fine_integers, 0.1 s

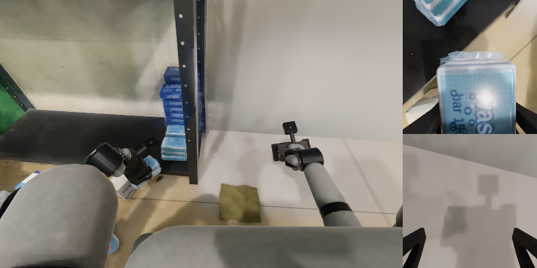R 584 -287 30, 73 -13 -68, 3 -97 22, 89. L 435 254 77, 31 -23 -92, -72 -69 -7, 51. Base. Camera 64 58 662, 69 0 -73, 1 -100 0
58411,-28722,2966,27049,1705,11571,8941,43523,25390,7688,27454,-12033,5881,5100,0,0,0

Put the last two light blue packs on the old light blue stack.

58418,-28710,2977,27032,1723,11586,8940,46025,24357,9768,25880,-14626,5817,961,-3,6,2
